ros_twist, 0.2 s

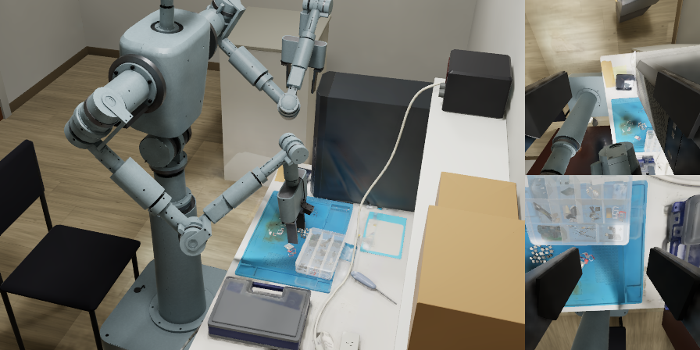R 441 -100 135, 11 0 -99, 2 -100 0, 67. L 267 484 313, -3 -2 -100, 100 -3 -3, 88. Camera 836 -1473 1315, -28 77 -56, 94 34 0

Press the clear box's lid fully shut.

right_twist: {linear: {x: -0.055, y: -0.090, z: 0.064}, angular: {x: -0.01, y: 0.01, z: 0.01}}
right_gripper: {position: 0.088}
left_twist: {linear: {x: 0.000, y: 0.000, z: 0.000}, angular: {x: 0.00, y: 0.00, z: 0.00}}
left_gripper: {position: 0.088}
